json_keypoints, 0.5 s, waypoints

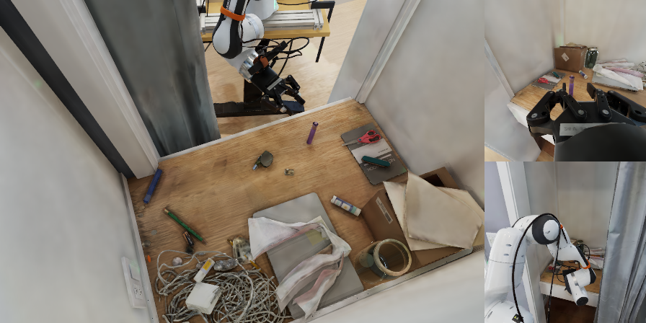R 580 79 131, 72 67 -20, 68 -73 0, 55. Camera 1199 -128 993, -45 2 -89, 6 100 0
{"arm": {"points": [494.3, -1.0, 154.7, 554.9, 106.6, 130.9, 606.1, 51.3, 130.8]}}

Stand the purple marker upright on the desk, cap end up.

{"arm": {"points": [489.9, -1.4, 161.3, 550.6, 106.2, 137.8, 601.7, 51.1, 137.6]}}
